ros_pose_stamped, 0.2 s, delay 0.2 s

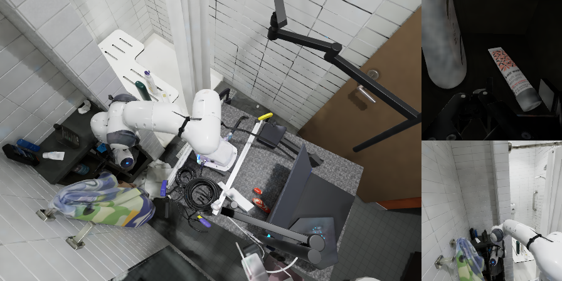R 617 153 -128, 76 -30 -58, -28 -95 12, 60. Camera -177 304 1267, 15 -29 -94, -89 -46 0
pose: {position: {x: 0.6166, y: 0.1529, z: -0.1285}, orientation: {x: 0.883, y: -0.102, z: 0.444, w: 0.117}}
gripper: {position: 0.0601}

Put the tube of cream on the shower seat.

pose: {position: {x: 0.6330, y: 0.1458, z: -0.1447}, orientation: {x: 0.891, y: -0.071, z: 0.427, w: 0.133}}
gripper: {position: 0.0596}
